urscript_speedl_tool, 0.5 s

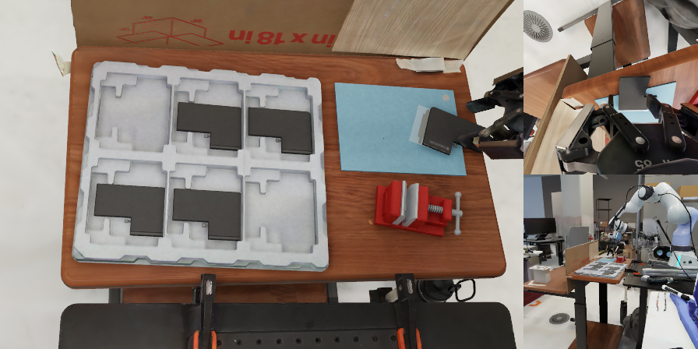R 448 825 464, -49 86 16, -32 -1 -95, 57. Camera 851, 15 91 40, 99 -16 0

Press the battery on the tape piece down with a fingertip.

speedl(in_tool([0.013, 0.000, 0.018, 0.01, 0.00, -0.01]), a=5)
rq_move(86)
